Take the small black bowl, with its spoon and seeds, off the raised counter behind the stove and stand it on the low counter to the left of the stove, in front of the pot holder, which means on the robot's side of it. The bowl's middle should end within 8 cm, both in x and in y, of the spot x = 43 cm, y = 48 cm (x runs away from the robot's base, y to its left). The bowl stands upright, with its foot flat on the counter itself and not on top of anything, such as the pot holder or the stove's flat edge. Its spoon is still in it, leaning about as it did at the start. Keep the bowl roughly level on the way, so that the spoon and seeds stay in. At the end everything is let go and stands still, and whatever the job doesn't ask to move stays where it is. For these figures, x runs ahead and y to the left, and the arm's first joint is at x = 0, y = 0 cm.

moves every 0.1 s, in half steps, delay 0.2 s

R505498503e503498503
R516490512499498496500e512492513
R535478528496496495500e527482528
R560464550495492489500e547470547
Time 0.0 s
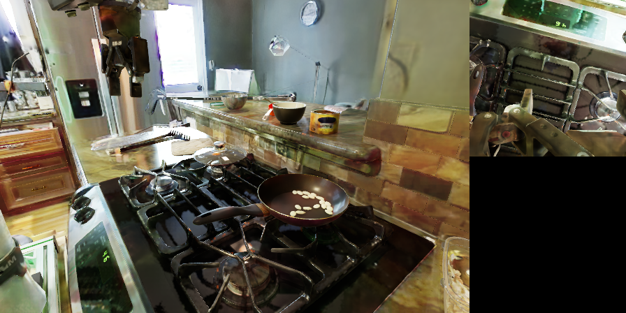C522 R446522375493599486425504566088e363456304

R587452573492488486500e570460570
R611444598489484482500e592452590
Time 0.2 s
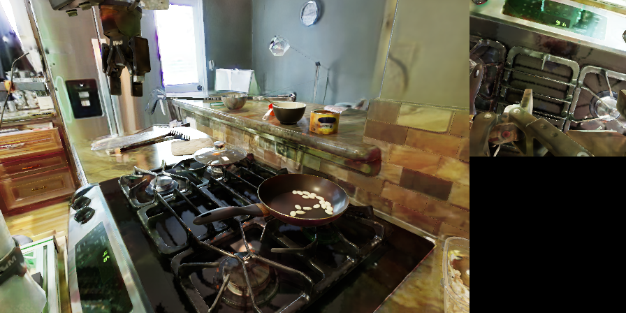C522 R447521377495599486425505566088e364455305

R628442622489480482500e614452611
R643446645489476482500e631456627
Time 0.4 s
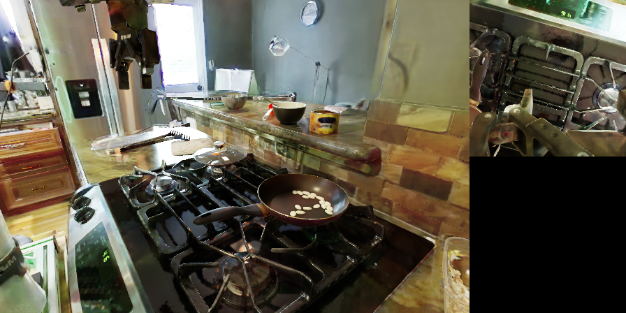C522 R451518381498599485424509564088e367453308

R654454664491474482500e647466639
R663464681491472484500e658482649
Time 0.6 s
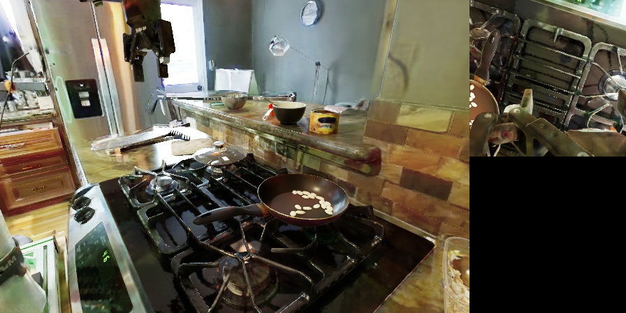C522 R459514388504598483422514560088e373450314

R666476692494472485500e669500656
R669490702498472486500e673520657
